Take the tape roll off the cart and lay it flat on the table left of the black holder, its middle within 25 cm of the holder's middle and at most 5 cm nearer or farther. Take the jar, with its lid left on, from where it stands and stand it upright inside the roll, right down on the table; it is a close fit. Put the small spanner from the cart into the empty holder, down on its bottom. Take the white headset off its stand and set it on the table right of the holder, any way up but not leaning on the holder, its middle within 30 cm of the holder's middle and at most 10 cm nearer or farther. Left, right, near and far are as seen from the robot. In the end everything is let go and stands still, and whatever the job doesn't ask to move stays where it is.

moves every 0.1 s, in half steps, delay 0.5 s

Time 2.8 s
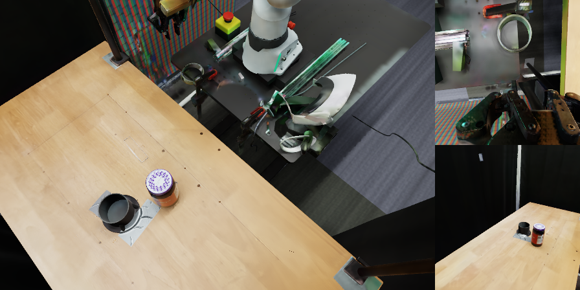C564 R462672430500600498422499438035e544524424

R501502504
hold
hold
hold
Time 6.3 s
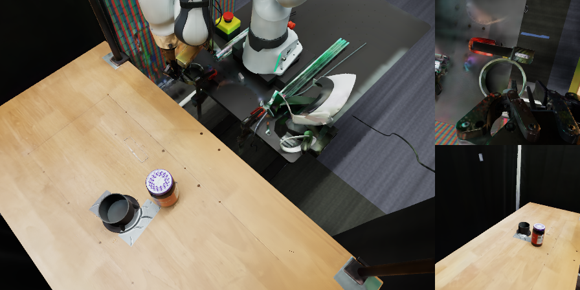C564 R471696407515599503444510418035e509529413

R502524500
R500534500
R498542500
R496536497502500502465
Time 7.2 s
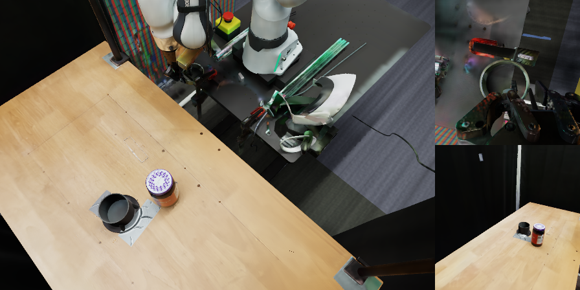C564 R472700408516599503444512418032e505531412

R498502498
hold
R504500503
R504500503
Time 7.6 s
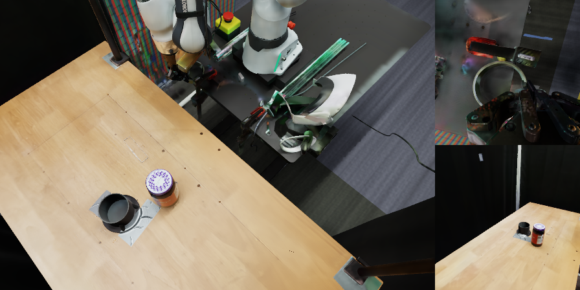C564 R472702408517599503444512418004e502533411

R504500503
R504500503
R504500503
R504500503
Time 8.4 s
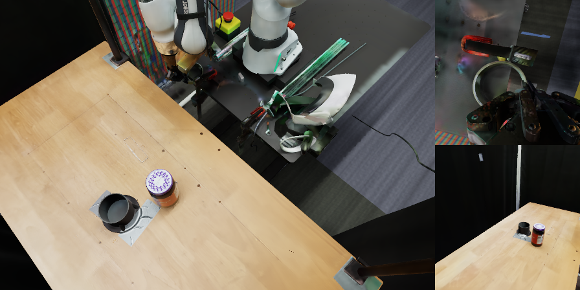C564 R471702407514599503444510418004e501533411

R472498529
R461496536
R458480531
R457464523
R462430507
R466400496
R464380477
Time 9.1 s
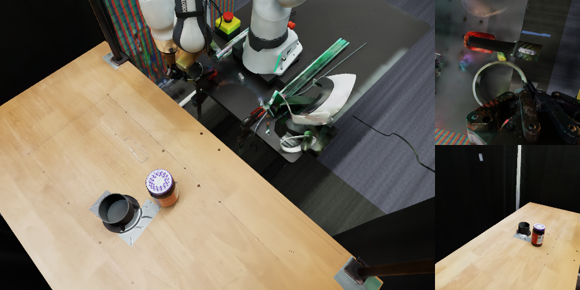C564 R470702411514599503443510419004e501533412

R462370464
R468390462
R474412467
R484444479
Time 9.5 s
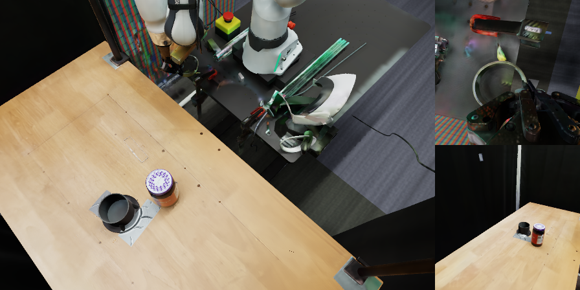C564 R465697414515599503444511418004e506531415

R490466488
R493480495505500497497
R495486495505500497497
R493486495505500497497
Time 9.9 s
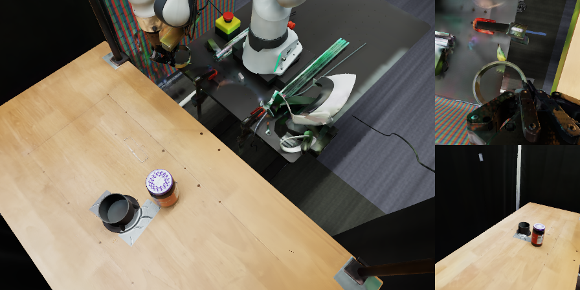C564 R461683410514599501444509417004e520526418

R493486495
R491486496
R492490497
R496494499
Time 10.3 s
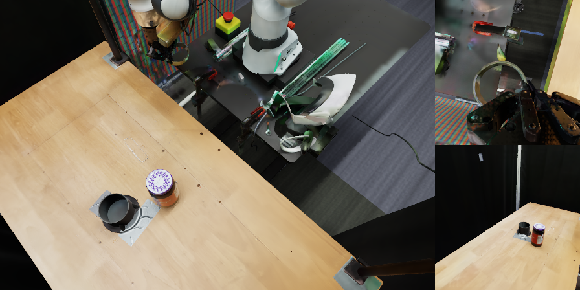C564 R461680409514599501444508417004e524525419

hold
hold
hold
hold
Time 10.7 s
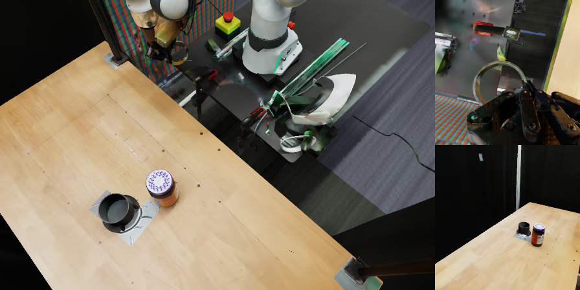C564 R460679409515599503445511417004e524525419

R503492484500496500497
R504484468500494500497
R504466432500486500497
R504448399498478502497
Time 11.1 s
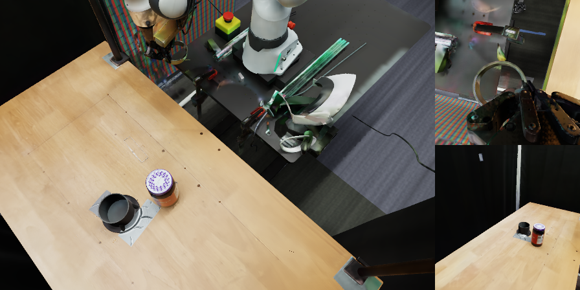C564 R459679409515599503444511418004e525525419

R505436373498474502497
R507428361496472501497
R509428353494472499497
R511432352494472499497
R510442347494472499497
R510450345492474497497
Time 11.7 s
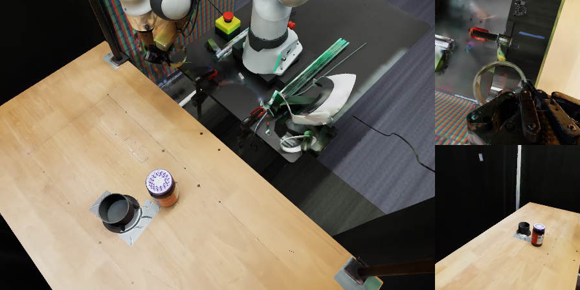C564 R460673397515599505453511412004e529525419

R511458341493474495497
R509466339493472495497
R508480335495470493497
R509490331495468493497
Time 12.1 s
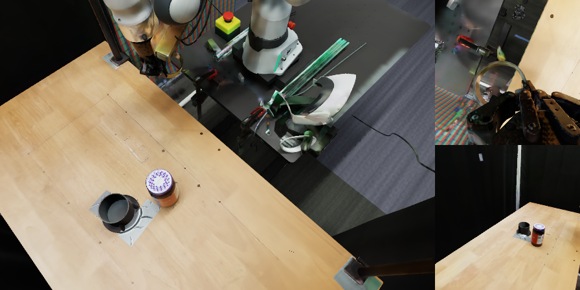C564 R461662376512599506468510406004e534524419

R508500326496468491497
R508506325496468491497
R506510324496468491497
R504514324496466491497
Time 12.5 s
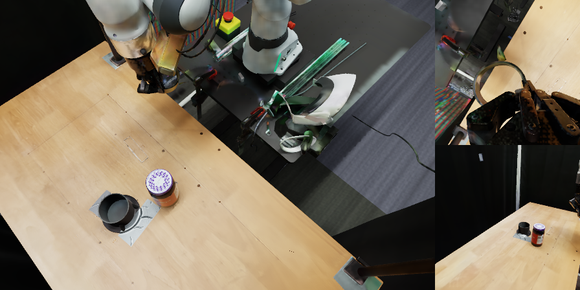C564 R462653355510599506483508402004e533525415

R502516325498466491497
R500516325498464491497
R500516325497464493497
R500516323497462493497
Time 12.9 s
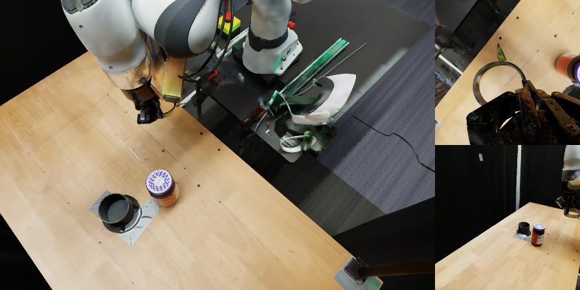C564 R465650331509599506499506400004e526526407

R502526321497458493497
R503534320498456491497
R503556328496456491497
R502574334496458491497
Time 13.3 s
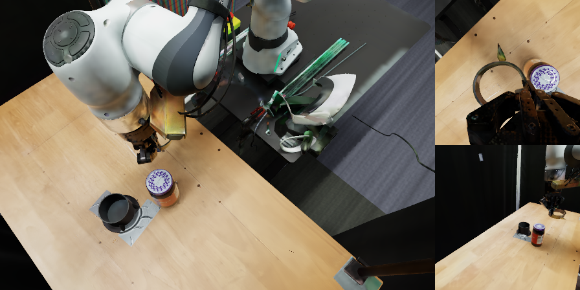C564 R466649308509599506514505401004e517531395

R501598350496460491497
R501614362496462491497
R502630378496464491497
R502638391496464491497
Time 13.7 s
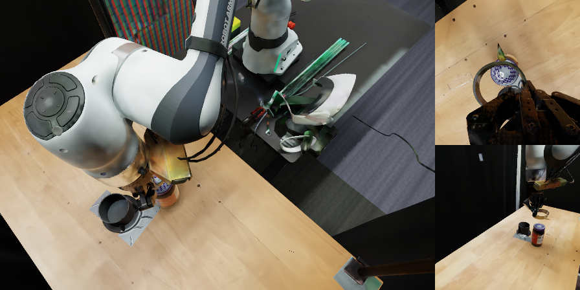C564 R467650285507599507532505405004e510541382

R502642399496464491497
R502644403495464493497
R503636409495466493497
R501628415495468493497
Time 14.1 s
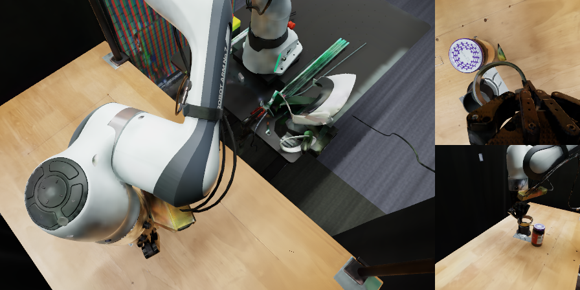C564 R467660269506600508545504411004e504553369

R502610435495476495497
R499596451495484495497
R498576467495490495497
R498560475495492495497
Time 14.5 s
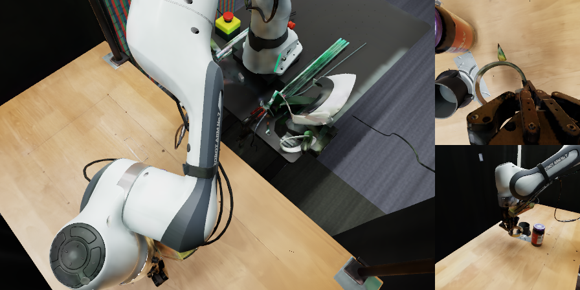C564 R468680257506599509560503420004e501571357

R500540480495492495497
R501528482495492495497
R503522482495492495497
R505522485495492495497
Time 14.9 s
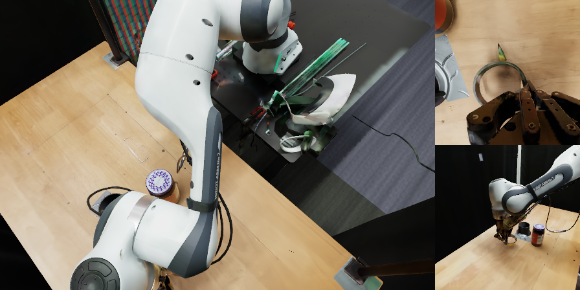C564 R468693251506599509565503424004e500585352

R508522487497492495525
R508524489497492495525
R508522489497494495523
R506516491497498495514
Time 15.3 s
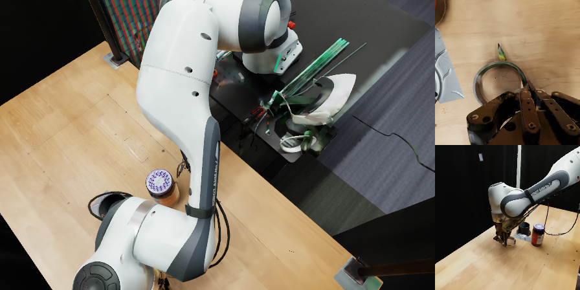C564 R467695250507599509565502424004e500588351

R503508492496500497505
R503500492
R505496495
R505498497
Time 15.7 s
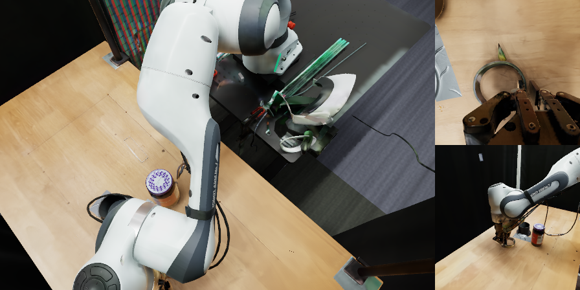C564 R467697249507599508567502426024e500590350

R504498499
hold
hold
R501500504
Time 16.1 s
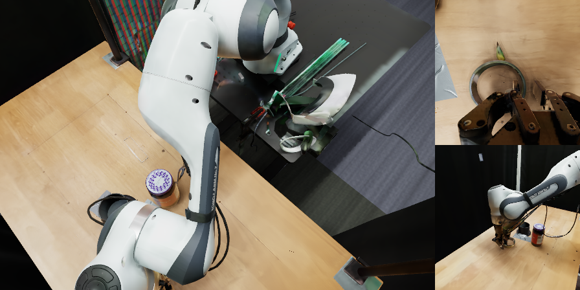C564 R467698249508599508568501426029e500592350

R503500505
R503500505
R501498504
R501498504
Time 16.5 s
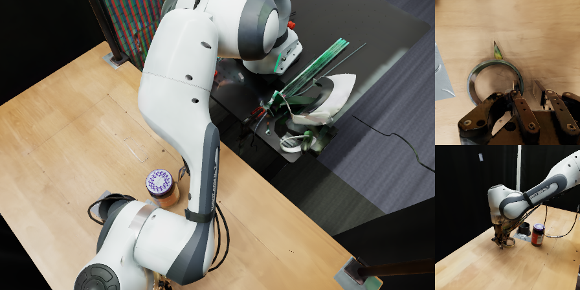C564 R468698248508599507567499426029e500592350

R499496504
R499496504
R499478504
R500460502
R497424514
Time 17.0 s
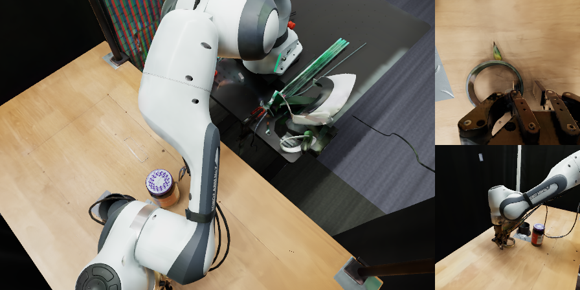C564 R468699248508599507568499426029e500591350

R499394528
R498370555502500502540
R498356575502500502540
R500354598502500502540
R504358611499500504540
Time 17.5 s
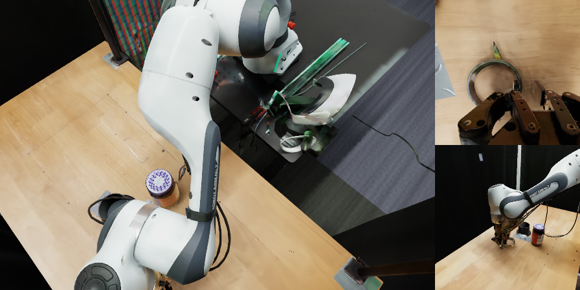C564 R468695247508600506568499426029e501587351

R506388633497500504538
R507414652497498504529
R505454670497498506520
R506480678497498506512
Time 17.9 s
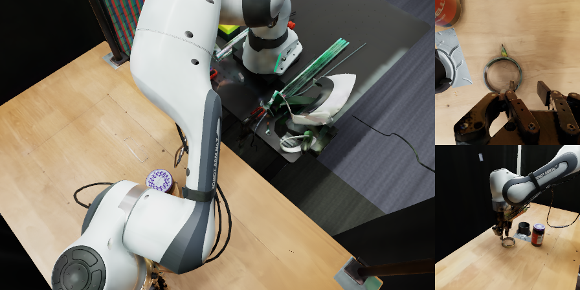C564 R466676252506600504567499426050e501572357

R508504676495498505500
R508514668495498505500
R508514634495496505500
R508510601497496504500
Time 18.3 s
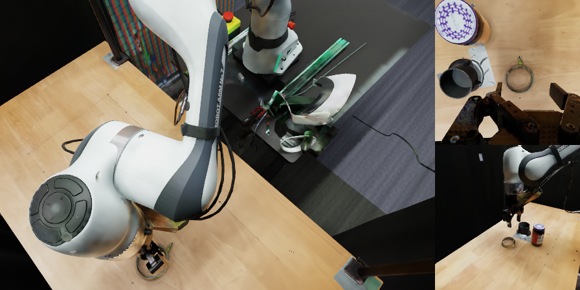C564 R465660270504600503567499425085e505551371

R506500556
R504494523
R500490502
R497490493
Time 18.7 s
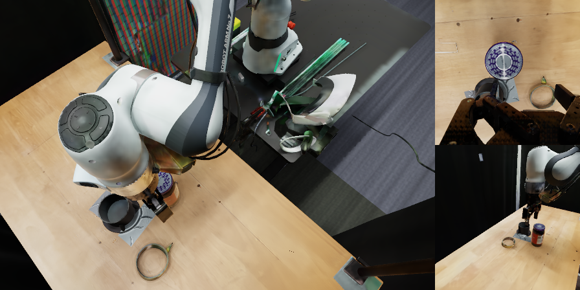C564 R464663294502600501566500425088e509539384

R496492489
R496494491
R498496491
R497498493
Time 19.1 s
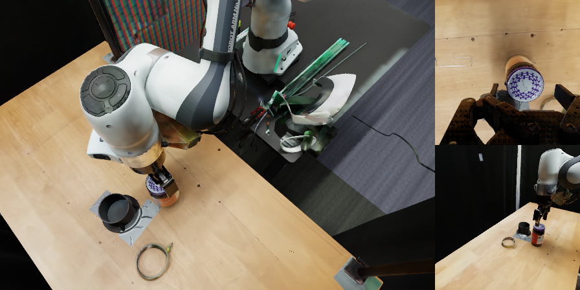C564 R466664302501600501567500425088e513535389

R497498493
R497498495
R499500496
hold
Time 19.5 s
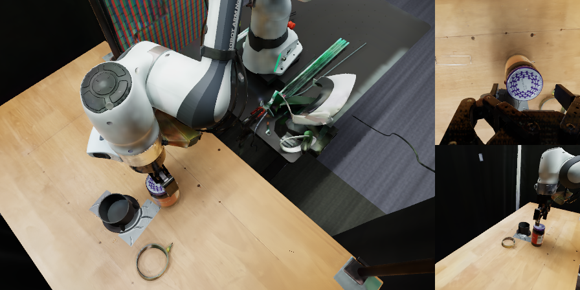C564 R465663301501600500568500426088e513534390

hold
hold
hold
hold
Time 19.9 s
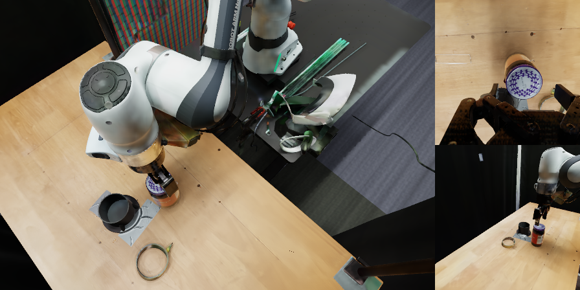C564 R465662301500600500568500426088e513535390

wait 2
R500516498
R499526496
R499552496
R497574493
R495580493
R493580495
R490564498
R488548498499500508500
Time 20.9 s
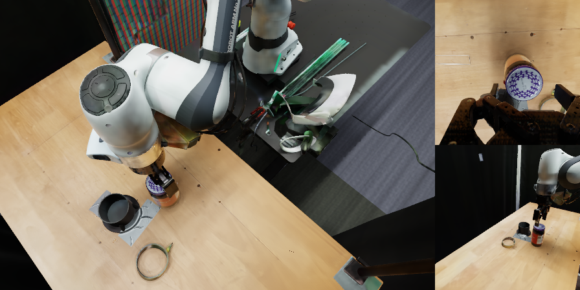C564 R465664301501600500568500426088e512535389

R488526498499500508500
R489512496501500508500
R490504498501500508500
R490500498501500508500
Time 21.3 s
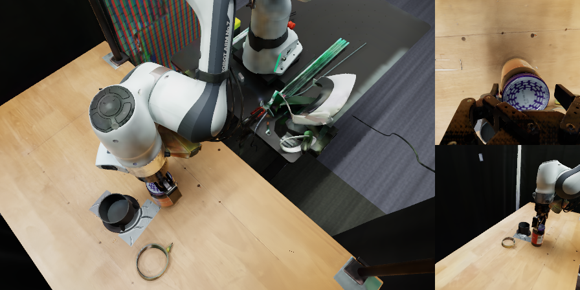C564 R466677301504600500568497426088e507539384

R490500498501502508500
R492500499501502508500
R494500499501502506500
hold
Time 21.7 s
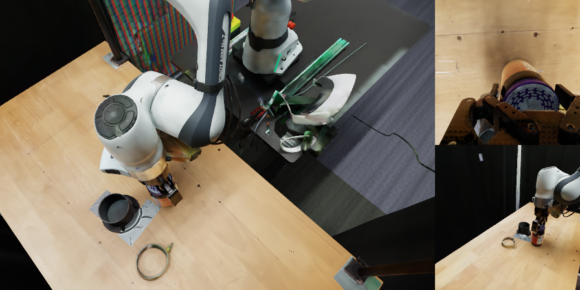C564 R466680300504600500568497427088e506541383

hold
hold
hold
hold
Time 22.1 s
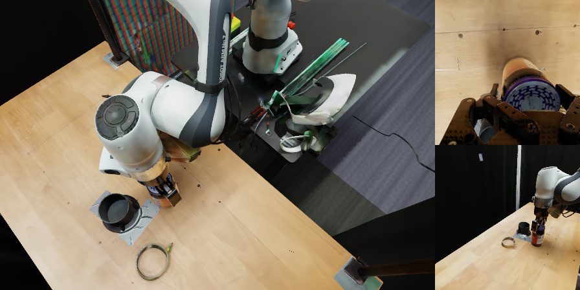C564 R465680300502600500568499427088e506541382

hold
hold
hold
R502500502500500500460
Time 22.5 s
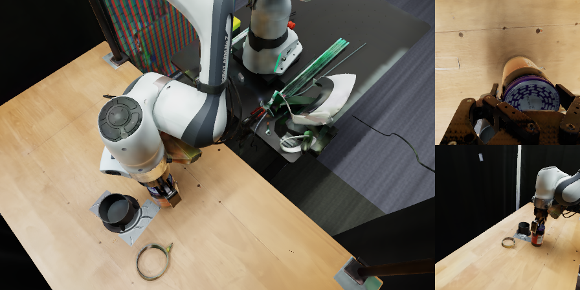C564 R465680300501600500568500426088e506541382

R502500502500500500460
R502500502500500500460
R502500502500500500460
R502500502500500500460
R502500502500500500460
R502486502500500500460
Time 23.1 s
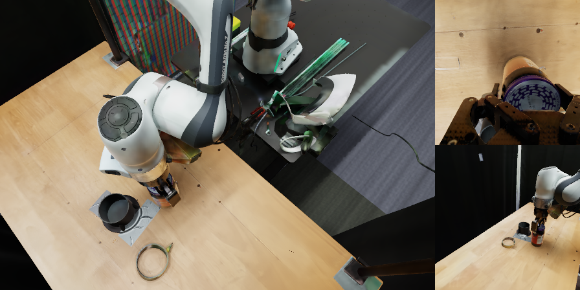C564 R465680300501600500567500426075e506541382

R502472502
R502444502
R502416502
R504406503
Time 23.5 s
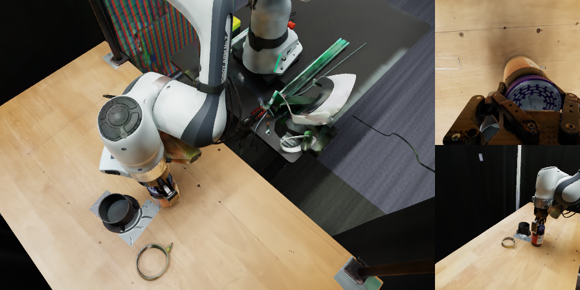C564 R465680300500600500568500426071e506541382

R506404503
R508426501
R510448502
R510466502
R512474502
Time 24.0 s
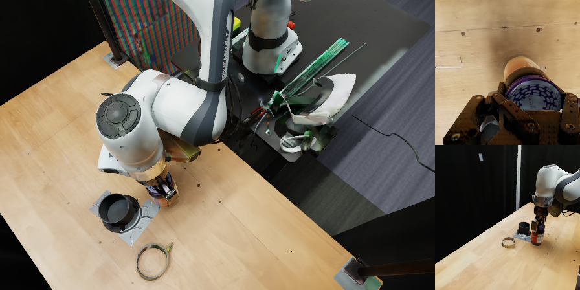C564 R464676300499600500568501426071e508540384

R510476502
R508476501
R502480500
R500486502
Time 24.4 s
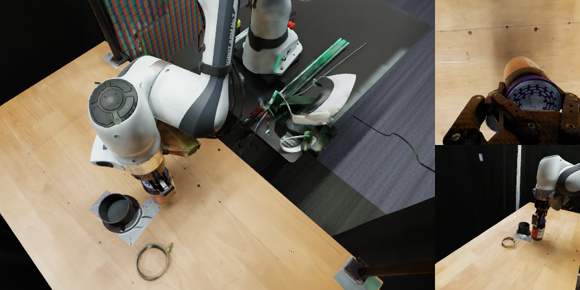C564 R464669300498600500567501426071e510537386

R498494502
hold
R500506500
R500506498
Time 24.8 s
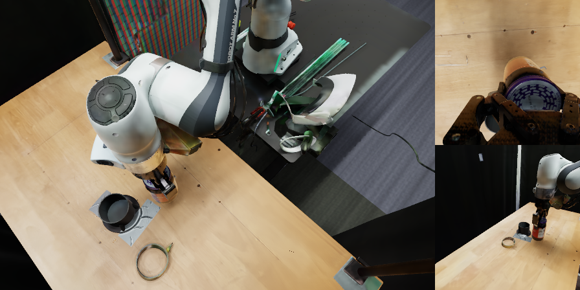C564 R465667300500600500567500426071e511536387

R500506498
R499504496
R499504496
R499504496
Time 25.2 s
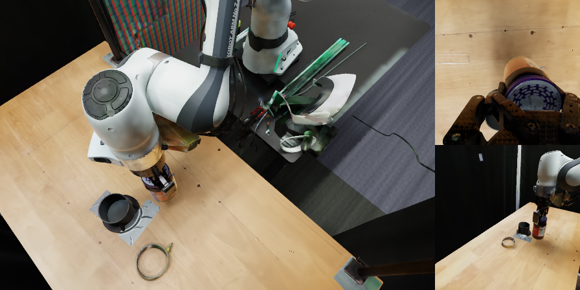C564 R465666300500600500568500426071e512536388

R499504496
R499504496
R497500481498500502490
R494498466495500503490
R489492429493500507490
R484486397490500510490
R480486366487502514490
R477488351487504518490
R472492342486504520490
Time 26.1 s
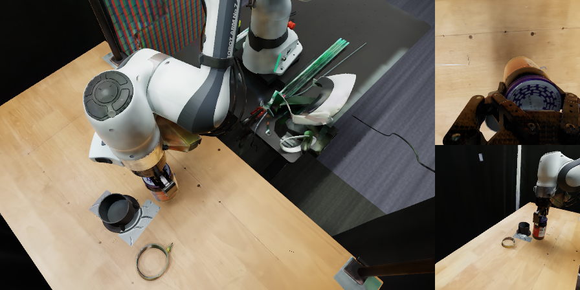C564 R465666300501600500568500426071e511536387

R468496342486504520490
R466506353488504520490
R464512365490506519490
R468530398493506515490
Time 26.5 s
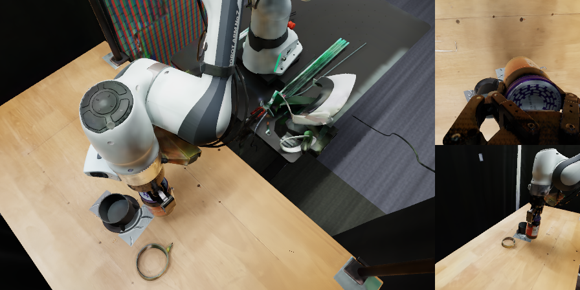C564 R465663286497600494569498428071e510539383

R473544426496504511490
R476548455498504510490
R477546469499504508490
R480528478499504508490
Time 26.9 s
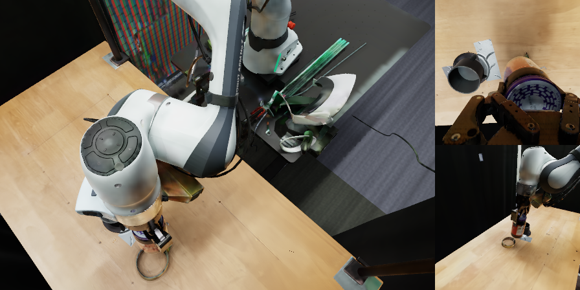C564 R463662266491599488569498428071e508546374

R483512481498504510490
R485502483498504510490
R487496483498504510490
R489498484498504510490
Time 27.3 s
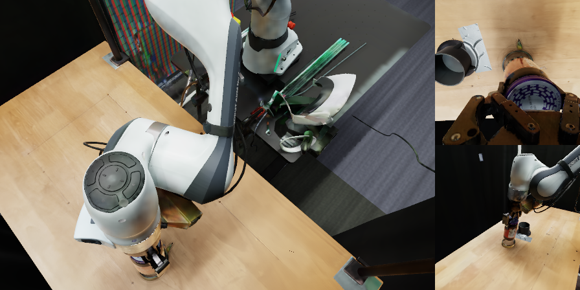C564 R462668259490599487569498427071e506552368

R488498486498504510490
R492500488499502508490
R496502491
R495504495
